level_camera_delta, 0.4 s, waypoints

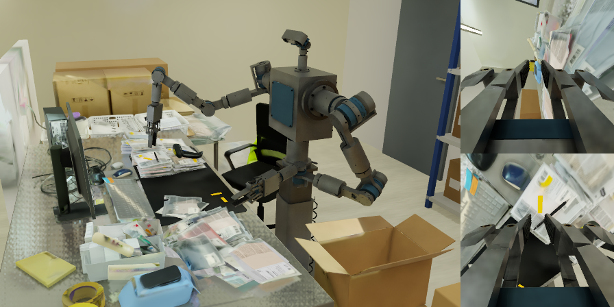R -403 718 2110, -15 99 7, 41 0 91, 26. L 22 742 1506, -77 16 -61, 3 98 21, 24. Camera 886, 0 34 94, 100 0 0

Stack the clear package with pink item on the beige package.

R501504502500501500501 L500559510505509494501
